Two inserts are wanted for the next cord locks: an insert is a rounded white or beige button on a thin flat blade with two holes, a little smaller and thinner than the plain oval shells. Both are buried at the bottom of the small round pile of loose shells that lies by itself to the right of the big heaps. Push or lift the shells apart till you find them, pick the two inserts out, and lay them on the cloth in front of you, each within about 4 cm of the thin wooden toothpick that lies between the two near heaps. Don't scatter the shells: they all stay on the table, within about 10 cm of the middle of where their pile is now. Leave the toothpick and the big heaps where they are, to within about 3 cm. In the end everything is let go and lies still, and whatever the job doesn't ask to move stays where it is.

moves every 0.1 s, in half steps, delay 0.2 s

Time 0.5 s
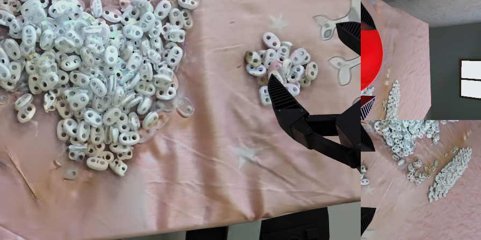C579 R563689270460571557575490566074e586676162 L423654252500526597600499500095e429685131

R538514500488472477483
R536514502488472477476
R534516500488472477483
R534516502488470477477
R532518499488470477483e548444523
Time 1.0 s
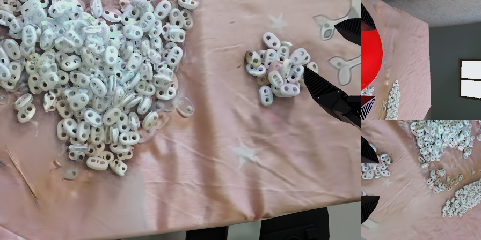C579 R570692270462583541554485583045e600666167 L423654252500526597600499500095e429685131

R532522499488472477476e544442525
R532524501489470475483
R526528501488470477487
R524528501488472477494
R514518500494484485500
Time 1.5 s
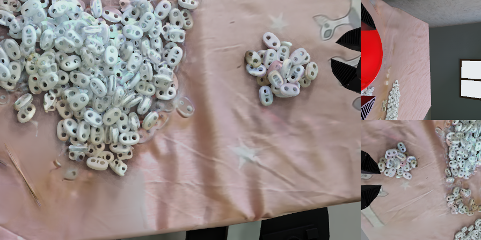C579 R578697270472593522526485595015e609654173 L423654252500526597600499500095e429685131

R508516501495486487500e512470519
R508518501494482485500e510468523
R512518501492482485500
R506512501495490491500
R504508502497490492500
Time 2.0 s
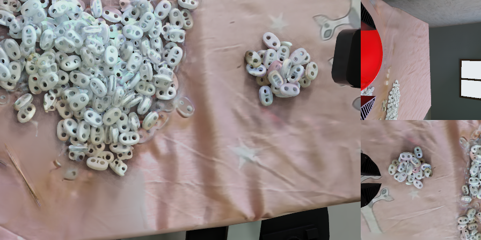C579 R581703269483598510505490599011e612647179 L423654252500526597600499500095e429685131

R502510500495484489500
R502512500493484487500e500480522
R500510502495488489500e502480520
R504508502494480485500
R504510500490472479500
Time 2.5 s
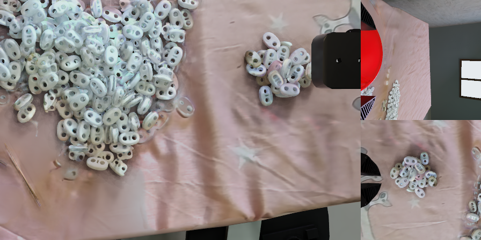C579 R581706269490599505494494600011e611645183 L423654252500526597600499500095e429685131

R500506502493484487500
R496500504
hold
hold
hold
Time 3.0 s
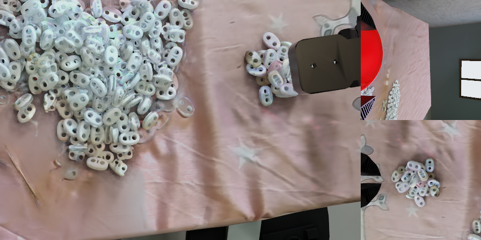C579 R582707269500600500481500598011e609643187 L423654252500526597600499500095e429685131

hold
R500504500
R500508500
R500512500
R500514498
R500516498e506488503
R500516498e508484503
R506510499
R504510500
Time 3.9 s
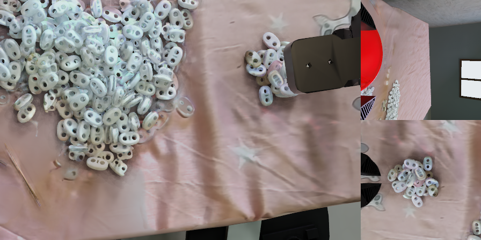C579 R581710269499600500481500598011e609643187 L423654252500526597600499500095e429685131

R502512500
R500512498
R500514498
R500514498
R500516496e502492502
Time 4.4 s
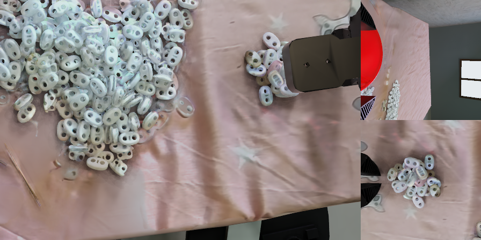C579 R582712270500600500482500598011e609642188 L423654252500526597600499500095e429685131

R500516498e504490502
R500500500
R500500500
hold
hold
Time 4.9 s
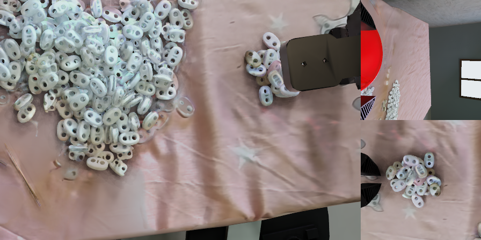C579 R582713270500600500481500598011e609641188 L423654252500526597600499500095e429685131

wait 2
R485494494
R469488491
R457490491
R455496489
R453498489
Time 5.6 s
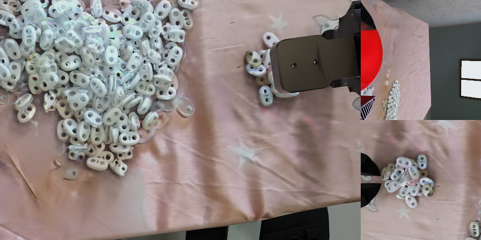C579 R578712269500600500482500598011e609641189 L423654252500526597600499500095e429685131

R451500489
R453502487e495498508
R455500487e497496508
R490500483
R518500480
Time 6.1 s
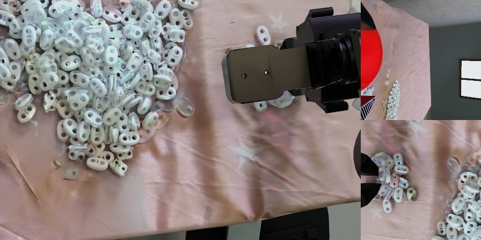C579 R567712266500600500482500598011e607643190 L423654252500526597600499500095e429685131

R534500502
R525500525
R508498541
R491496545
R474496535
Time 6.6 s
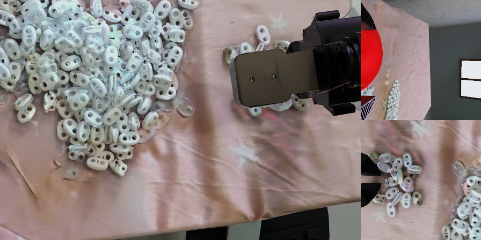C579 R570712268500600499481500598011e607642191 L423654252500526597600499500095e429685131

R465498526e477496528
R461498506e488494515
R463496488
R471498469
R478500459
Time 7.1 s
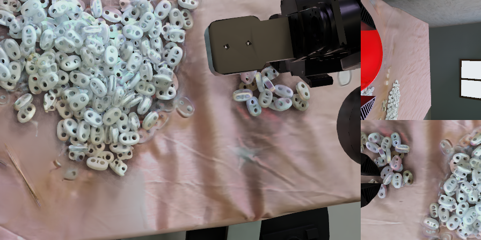C579 R562712272500600500482500598011e603642195 L423654252500526597600499500095e429685131

R499502454
R509502453
R524500460e537476470
R530500465e537472472
R542500482
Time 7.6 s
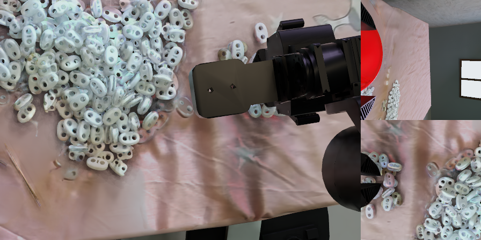C579 R560712263499600500481500598011e606641191 L423654252500526597600499500095e429685131

R545502495
R543500515
R539500526
R524500539
R513500546
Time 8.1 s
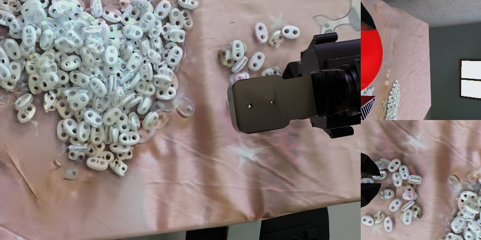C579 R571712262500600500481500598011e611637188 L423654252500526597600499500095e429685131

R505484531
R507468511
R527458509
R547458513
R543472513
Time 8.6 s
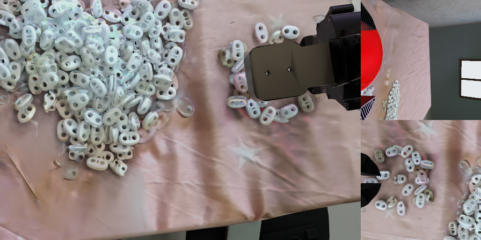C579 R573708267500600499481501598011e610636190 L423654252500526597600499500095e429685131

R525488507
R514496504
R518496504
R518496504e508484497
R514496504e508484497
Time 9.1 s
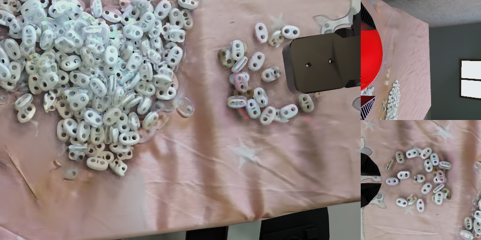C579 R580704269500600499481501598011e612633189 L423654252500526597600499500095e429685131

R510496503
R504498502
R502498502
hold
hold
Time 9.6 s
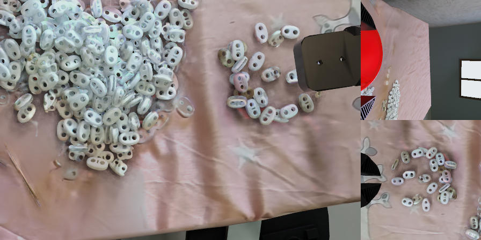C579 R582704269500600500481500598011e614631188 L423654252500526597600499500095e429685131

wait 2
R491502475502512500508
R479504451502526500508
R469512430500524500510
R466514428498518502506
R470512428498518500500
R473518437500524500500
R472524441500526500500
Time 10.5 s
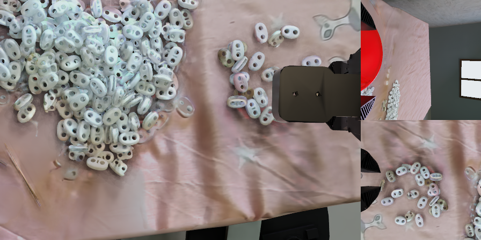C579 R576706255500600501503499600021e617631184 L423654252500526597600499500095e429685131

R484528462498520500500
R490528483498514502500
R497528494498508502500
R498526496
R493516505
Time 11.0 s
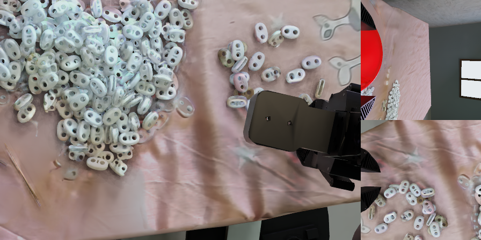C579 R573712248500600501519499598022e616634182 L423654252500526597600499500095e429685131

R490510515
R488504521
R490502517
R491502511
R489502507
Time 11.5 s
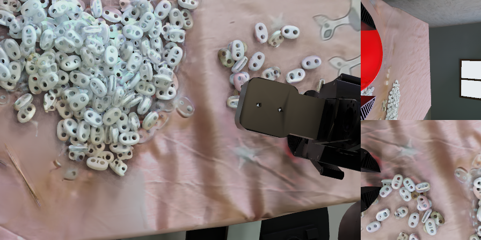C579 R571714251499600501520500598022e614636184 L423654252500526597600499500095e429685131

R485502504
R484502502
R486502500
R490502499
R494502499
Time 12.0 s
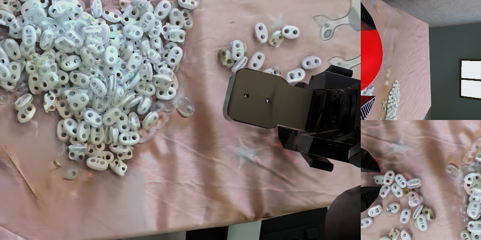C579 R568714253499600501519499598022e612638186 L423654252500526597600499500095e429685131

R496502500
hold
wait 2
R498502498500500500494
R500504500500500500494
R500504500500500500486
